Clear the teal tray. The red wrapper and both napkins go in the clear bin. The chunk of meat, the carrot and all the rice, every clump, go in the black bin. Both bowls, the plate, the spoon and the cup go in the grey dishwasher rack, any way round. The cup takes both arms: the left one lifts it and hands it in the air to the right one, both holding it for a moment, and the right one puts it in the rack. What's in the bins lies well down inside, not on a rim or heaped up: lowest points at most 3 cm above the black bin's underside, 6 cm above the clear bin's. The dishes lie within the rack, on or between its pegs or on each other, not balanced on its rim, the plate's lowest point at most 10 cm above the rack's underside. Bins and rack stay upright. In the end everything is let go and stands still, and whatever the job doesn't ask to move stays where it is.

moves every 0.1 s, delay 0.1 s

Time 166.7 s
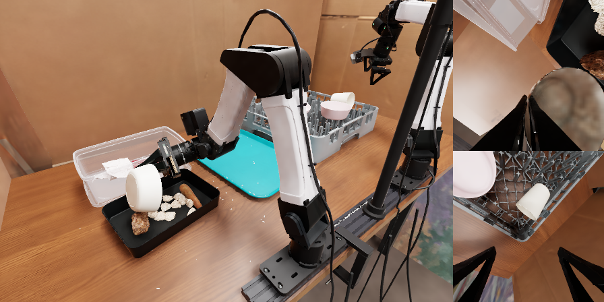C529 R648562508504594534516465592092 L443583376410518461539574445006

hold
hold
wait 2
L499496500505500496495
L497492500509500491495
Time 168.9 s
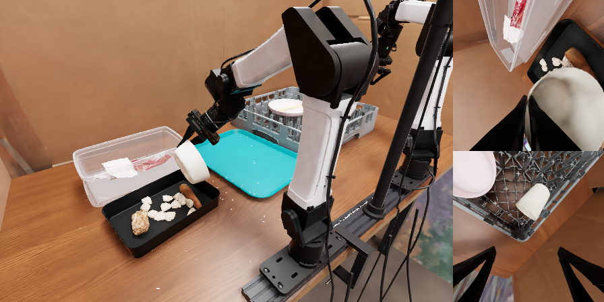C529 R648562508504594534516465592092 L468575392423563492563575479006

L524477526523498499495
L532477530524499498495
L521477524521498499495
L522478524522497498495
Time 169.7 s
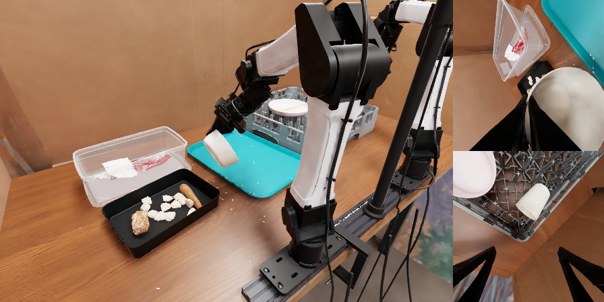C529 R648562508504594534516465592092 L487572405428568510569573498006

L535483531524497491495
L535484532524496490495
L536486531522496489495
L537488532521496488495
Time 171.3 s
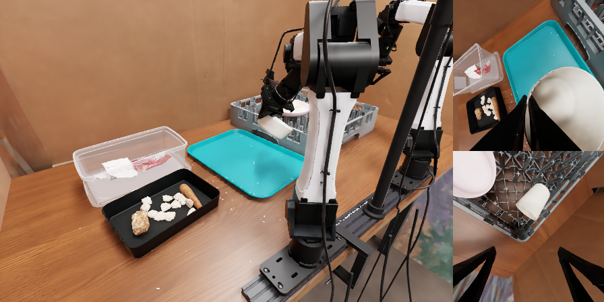C529 R648562508504594534516465592092 L526571432454578542588536531006

L530492524509497487495
L530492523508497487495
L532492526509496486495
L539493531509497484495
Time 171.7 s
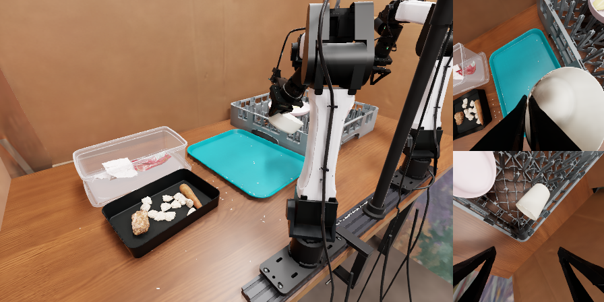C529 R648562508504594534516465592092 L536572439461580546591524534006

L530494523507497487495
L531493523506497487495
L534493526506497486495
L540494530507497484495
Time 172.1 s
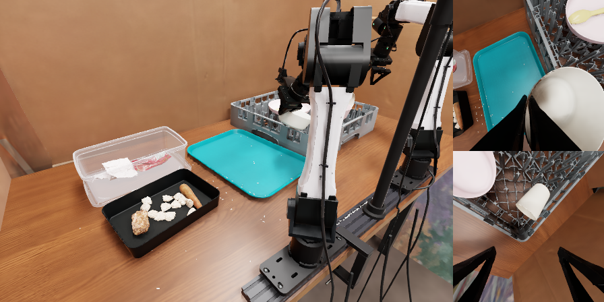C529 R648562508504594534516465592092 L545573445469582548592513537006

L530495522505497487495
L530495521504497487495
L533493525505497486495
L540494529505497485495
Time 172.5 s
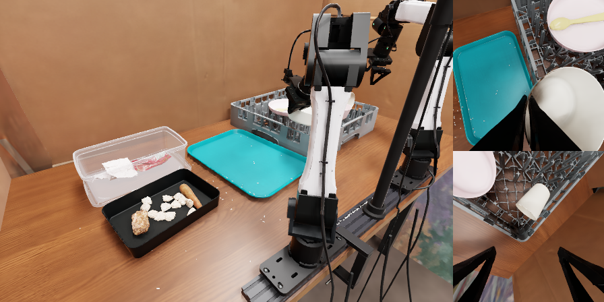C529 R648562508504594534516465592092 L555575452477583550592502539006

L532495521504498487495
L524504516503498489495
L517508513503498491495
L516510514504498492495
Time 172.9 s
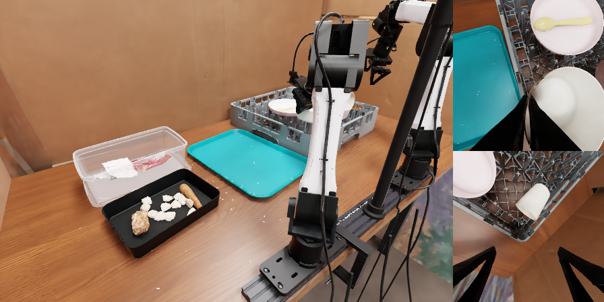C529 R648562508504594534516465592092 L563577457483585551591493541006

L515511511503499493495
L512510507502500495495
L508512503500500496495
L505512501499500497495
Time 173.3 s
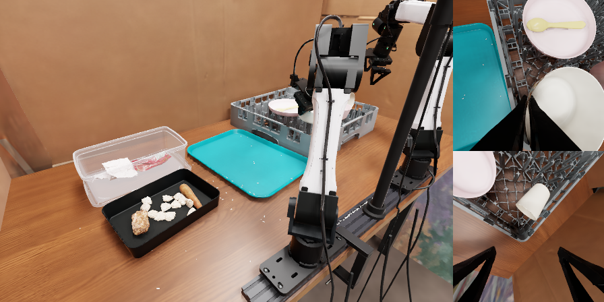C529 R648562508504594534516465592092 L566580460486583553590488542006

L505512501
L504511502
L504511502
L504511502
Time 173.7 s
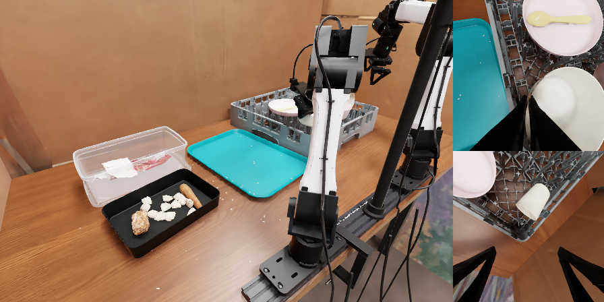C529 R648562508504594534516465592092 L567584460487584553590488542006

L504509501
L504506501
L504503501
L504502502
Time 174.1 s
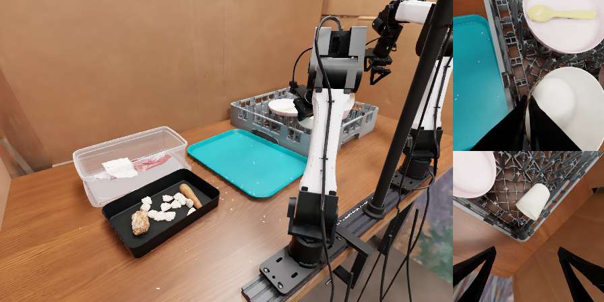C529 R648562508504594534516465592092 L567586460487584552590488542006

L504502502
L503502501
L502502501
hold
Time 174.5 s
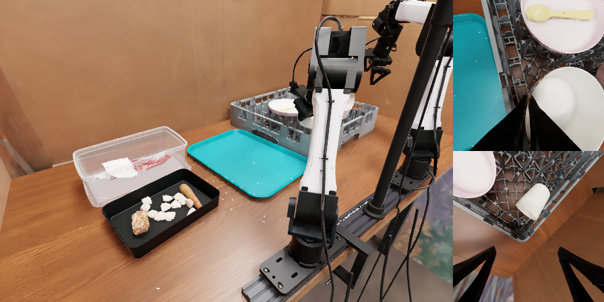C529 R648562508504594534516465592092 L567586460488584553590486542006

hold
hold
L500499501501500500528
L500500500501500500528
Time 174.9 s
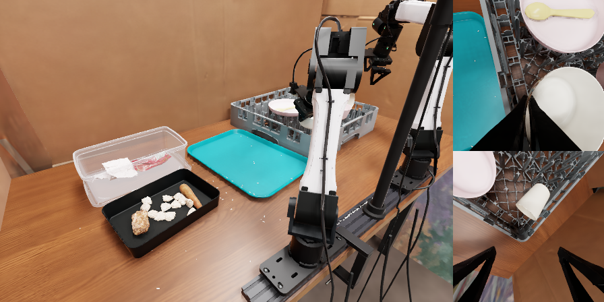C529 R648562508504594534516465592092 L568586461489584553590486542010

L500500499500500500518
L499500498
hold
hold
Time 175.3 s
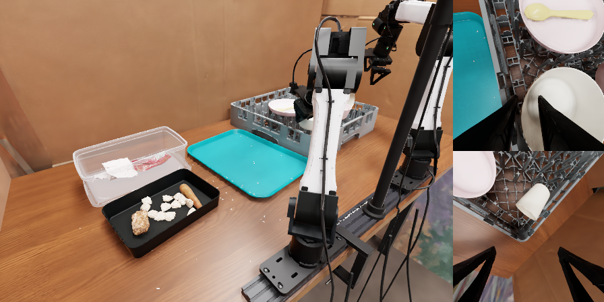C529 R648562508504594534516465592092 L568586461489584553590485542032

L500487497
L500475495
L502456497
L505436502506500498500
L506423499508500498517
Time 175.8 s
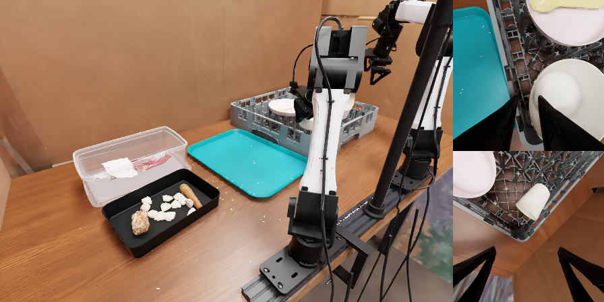C529 R648562508504594534516465592092 L567583457487587547590490543032

L505417494508500498517
L504423488509500497540
L503430485510499497535
L501450488508499498517
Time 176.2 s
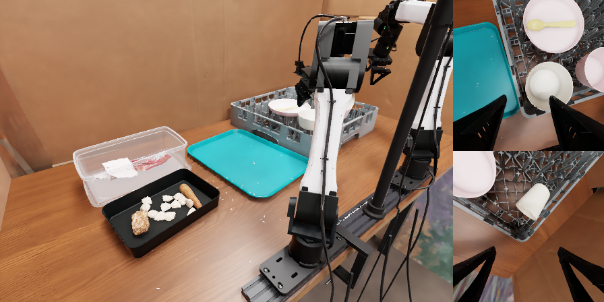C529 R648562508504594534516465592092 L569566453488587547590490542074

L500463495508499498500
L498473500507499499500
L497476500506499499500
L497476500506499499500
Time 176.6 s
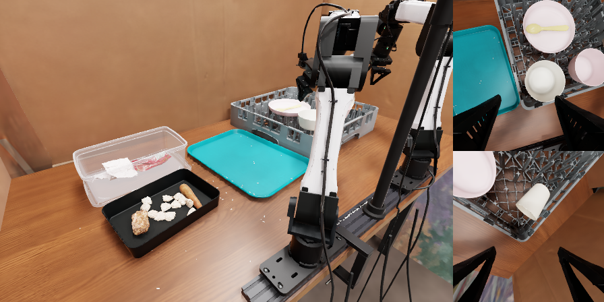C529 R648562508504594534516465592092 L569561451489587549590488542083

L497476500506499499500
L497478500506499499500
L498483499505499500500
L498491500
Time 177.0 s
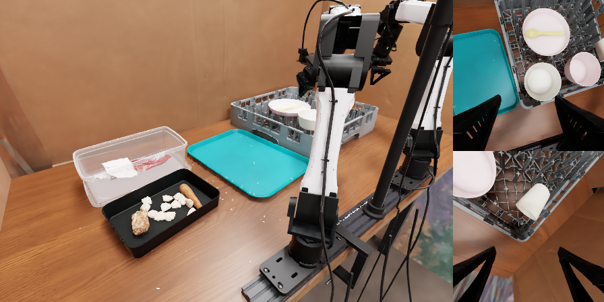C529 R648562508504594534516465592092 L569557451489585552590486541083

L499498501
L500503501
L501503501
L501503501
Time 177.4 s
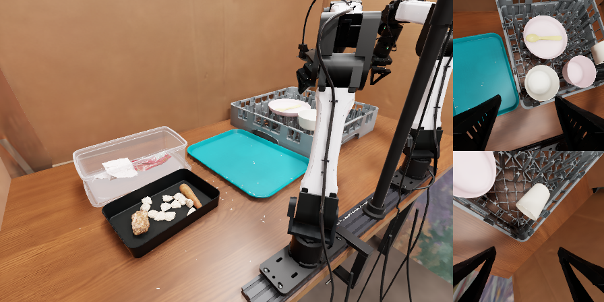C529 R648562508504594534516465592092 L568555451489584554590485542083

L501503501
L501503501
L501503501
L501503501
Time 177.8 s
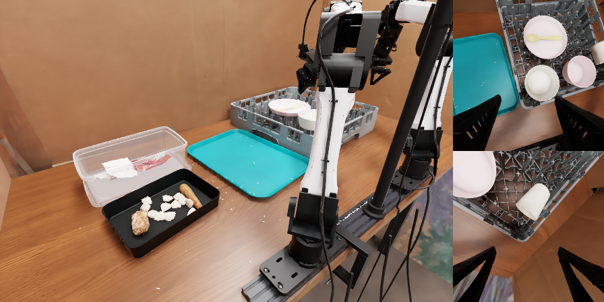C529 R648562508504594534516465592092 L568555451489584554590485542083

L501503501
L500503501
L500503501
L500503500
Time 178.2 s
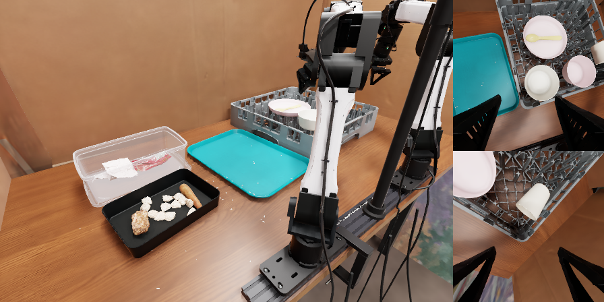C529 R648562508504594534516465592092 L569555451489584554590485542083

L500503500
L500503500
L500503500
L500503500
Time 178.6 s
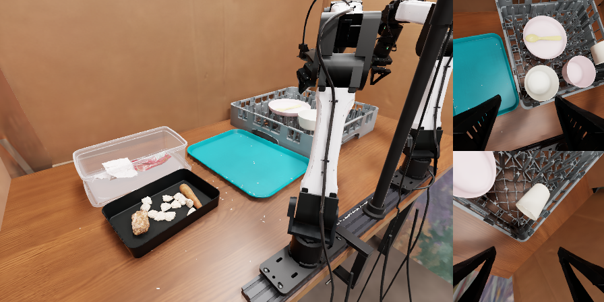C529 R648562508504594534516465592092 L569555451489583554590485542083

L500503500
L500503500
L500503500
L500503500
done
